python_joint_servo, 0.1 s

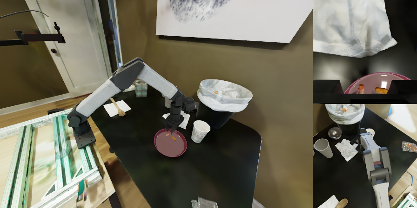R joints -30 142 106 -48 -5 -37, 390 -238 31, 15 1 -99, 13 -99 1, 28. Camera 34 -481 514, 57 60 -56, 76 -65 6
arm.servo_j([-0.520, 2.471, 1.858, -0.833, -0.081, -0.649])
arm.gripper.move(0.028)

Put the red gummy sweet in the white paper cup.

arm.servo_j([-0.521, 2.486, 1.826, -0.819, -0.088, -0.649])
arm.gripper.move(0.027)
